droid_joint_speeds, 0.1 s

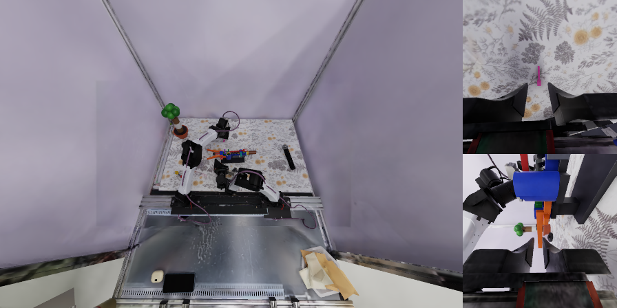R joints 75 131 54 76 73 91, 269 104 96, 100 3 1, 1 1 -100, 22. L joints -27 132 110 -30 -9 -10, 519 64 66, 62 -14 -77, -24 -97 -1, 46. Camera -175 -4 972, 50 0 -87, 1 -100 0

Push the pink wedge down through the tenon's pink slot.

[0.00, 0.00, 0.00, 0.00, 0.00, 0.00, 0.77, 0.02, 0.15, 0.00, 0.17, 0.06, -0.01, 0.70]
